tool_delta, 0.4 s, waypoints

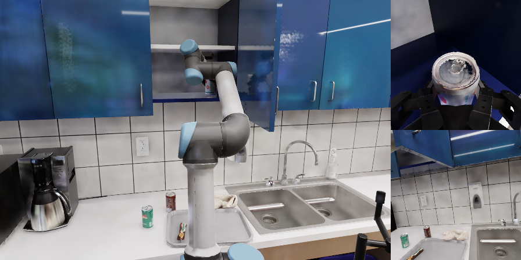R 81 72 1408, 39 58 72, 88 0 -47, 54. Camera 784, 0 22 98, 100 0 0

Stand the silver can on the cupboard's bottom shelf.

R495500502500500500460
